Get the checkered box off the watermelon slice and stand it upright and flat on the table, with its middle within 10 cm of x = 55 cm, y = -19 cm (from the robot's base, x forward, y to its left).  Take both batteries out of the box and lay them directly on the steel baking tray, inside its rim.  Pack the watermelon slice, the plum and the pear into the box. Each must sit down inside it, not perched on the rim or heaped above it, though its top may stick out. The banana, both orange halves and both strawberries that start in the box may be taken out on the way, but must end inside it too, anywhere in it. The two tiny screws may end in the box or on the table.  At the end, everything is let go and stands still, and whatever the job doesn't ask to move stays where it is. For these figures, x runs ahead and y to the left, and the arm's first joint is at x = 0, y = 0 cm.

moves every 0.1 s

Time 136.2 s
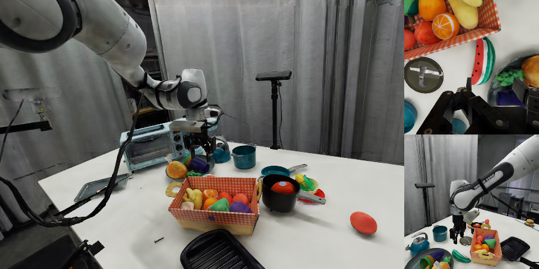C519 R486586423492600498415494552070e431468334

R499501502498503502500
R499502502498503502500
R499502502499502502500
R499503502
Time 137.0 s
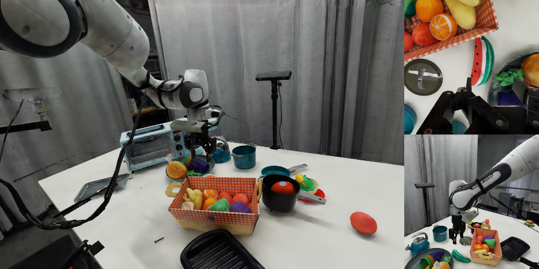C519 R486587424490599497416493555070e433470335

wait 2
R498510497499501499500
R496522494
R494538490499502498500
R494551487499503497500
R497556487499502496500
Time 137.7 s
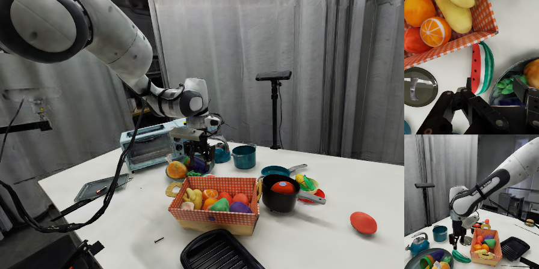C519 R483596423488599497418492557070e434472336

R499555488499501495500
R501547491500500495500
R503540493500499495500
R504531495500499495500
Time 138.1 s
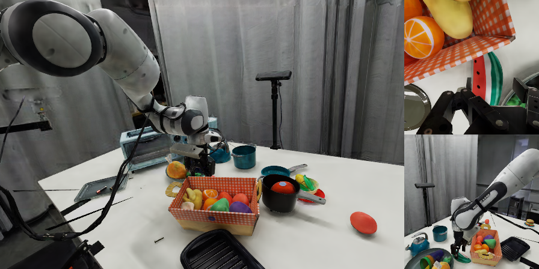C519 R481610421488599496419493558070e437478339

R505525495500499495500
R505517496500498495500
R506512497500498495500
R506507497500498495500
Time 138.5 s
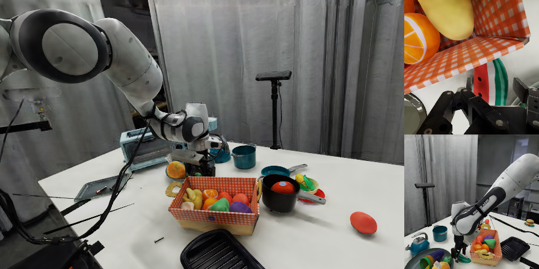C519 R481615420488599496419493558070e438480340

R507504497500498495500
R507503497500499495460
R507503497500499495460
R507503497500498495460
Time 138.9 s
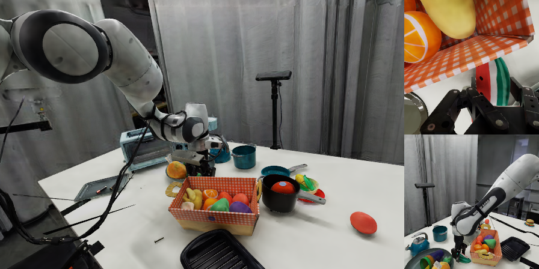C519 R482615420490599496419494558052e438480340

R504503497500498497460
R501503498500499498460
R501503498500499498460
R501503498500499498460
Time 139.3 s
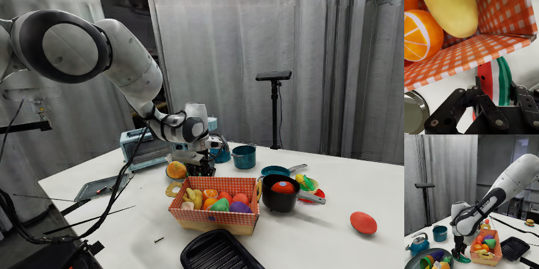C519 R482615420491600496419495558044e438480340

R501503498500499498460
R501503498
R501503498
R501503498
R501503498
R501502498
R501503498
R501503498
R501503498
R501502498
R501502498
R501502498
R501502498
R502492499
R503481501
R505469503
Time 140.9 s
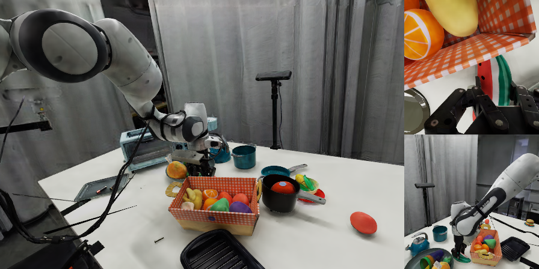C519 R483614421492600496418496558044e437480340

R506459505
R507447508
R507438510
R505428506
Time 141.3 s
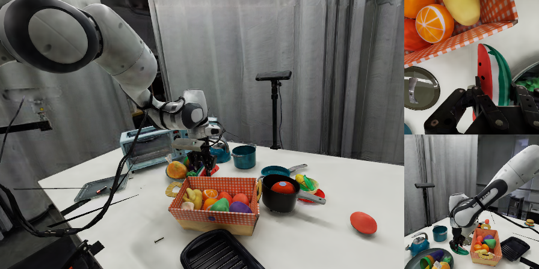C519 R487602424496600496418499557044e435475339

R502422501500499503490
R504433484500485502490
R507445469500469501490
R511466457499457500490
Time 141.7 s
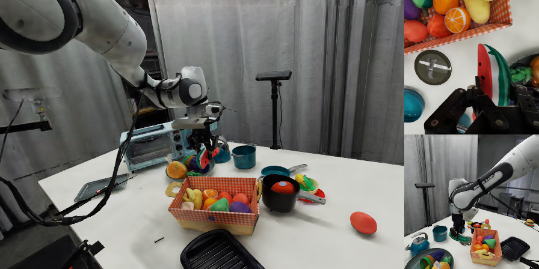C519 R491583422499600496410501544044e431468334

R512482449498449498490
R513491446498445496490
R513494449499444495490
R513493450499443494490
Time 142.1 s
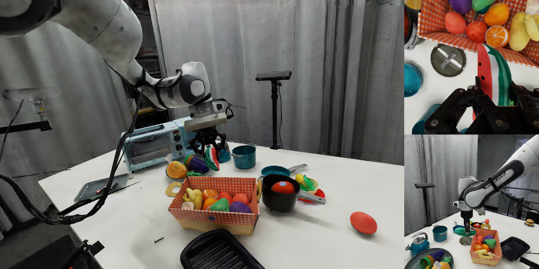C519 R498582409505600495400505494044e430463326

R513492450500443494490
R513490450500442493490
R513490450499442493490
R513490451499443492490
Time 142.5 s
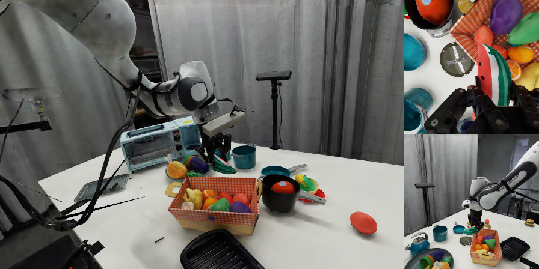C519 R505582396513599501420511441044e430458317

R512490452499444492490
R511504460499454494490
R510517467499464495490
R506529480499477497490
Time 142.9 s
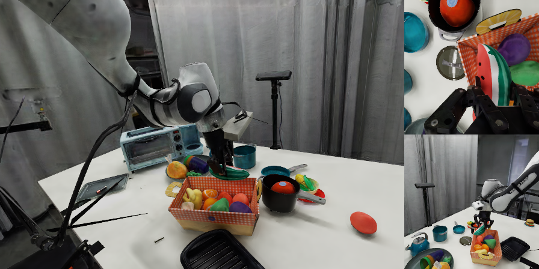C519 R509583385517598506450514415044e429456310

R504537492500486499490
R503538499501492500490
R505537502501495500490
R506529503501497499490
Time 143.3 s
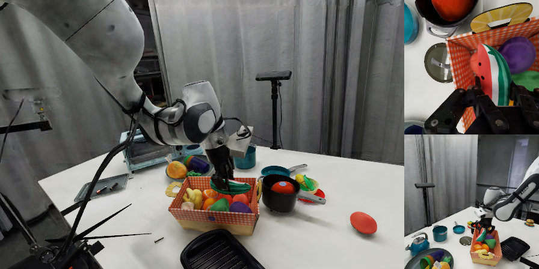C519 R509596382516598508459514410044e435461310

R507522504
R508517505
R508515505
R507510504
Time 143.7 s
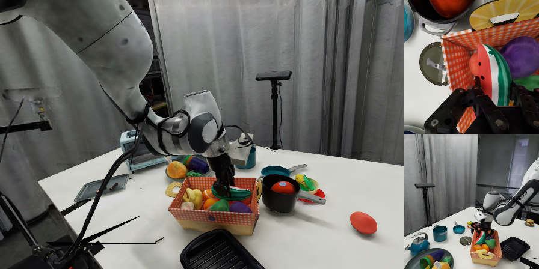C519 R510601382517598508461514409044e438464311

R507508503
R506506503
R505506502
R505506502
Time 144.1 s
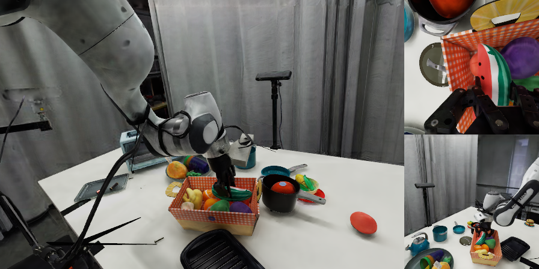C519 R510601382518598508461514409044e439464311

R505505502
R505505502
R504505502
R504505502
R503504502
R503502502501500501518
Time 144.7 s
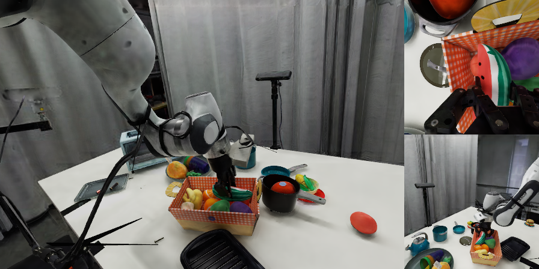C519 R510601382518598508460515409044e439464311

R503500502501500501518
R503500501501500501518
R502499501500500501512
R501498500
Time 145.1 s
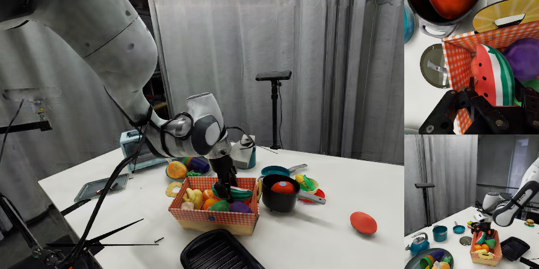C519 R511602383517598509460515410062e440465311

R501496500
R499486499
R497476498
R495466497
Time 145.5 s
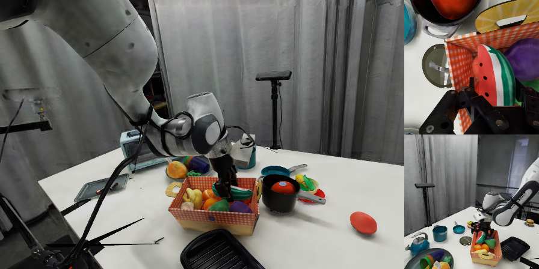C519 R511601384518598509460516410062e439465311

R492458494
R488446491
R483439488
R471430484495499506500
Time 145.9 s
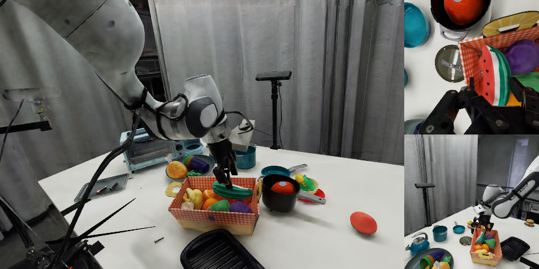C519 R511588385517598510459517410062e434459308

R462424481493499511500
R457427481492499513500
R457433481492498513500
R464448484493498511500
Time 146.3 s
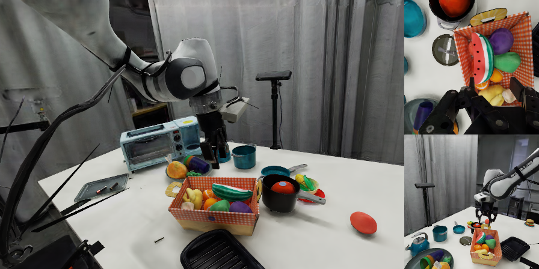C519 R503569382506600504456506410062e421450307

R471459488495498509500
R479475491497498506500
R485485494499498505500
R488491495500498504500
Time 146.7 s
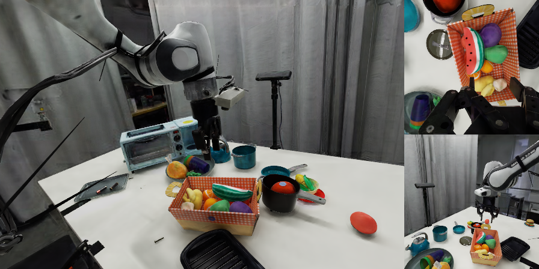C519 R499562380502600500456501410062e415448307

R490493496500498504500
R490493497500498503500
R490493498500497503500
R492493498
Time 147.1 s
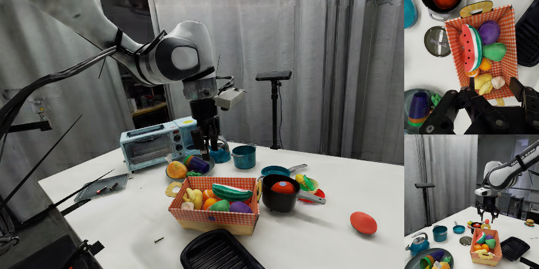C519 R497562379500600501457500410062e415448307

R495494498
R497496498
R499499498
hold
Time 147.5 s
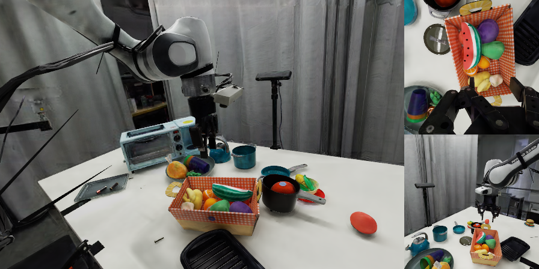C519 R496560379499600500458500409062e413447307

R500502499
R499502499
R499502499
R499502500
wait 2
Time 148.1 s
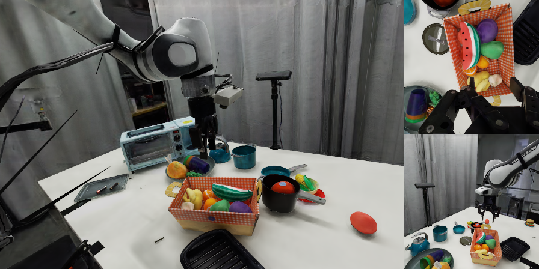C519 R496560379499600500458500409062e413447307

hold
hold
hold
hold
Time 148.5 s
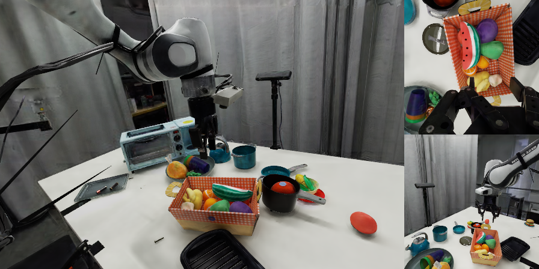C519 R496560379499600500458500409062e413447307

hold
hold
hold
hold
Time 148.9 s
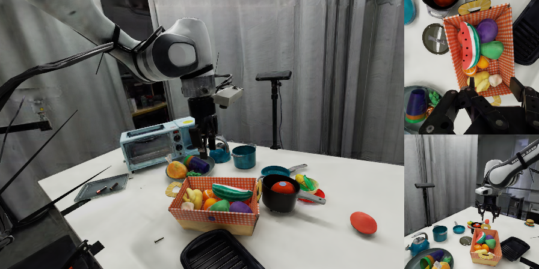C519 R496560379499600500458500409062e413447307

hold
hold
hold
hold
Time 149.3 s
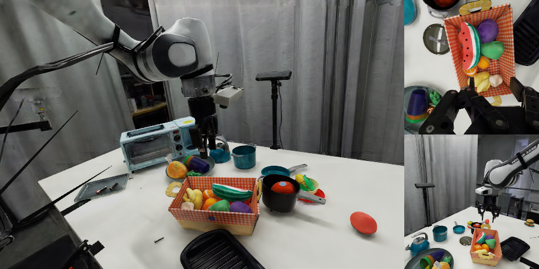C519 R496560379499600500458500409062e413447307

done
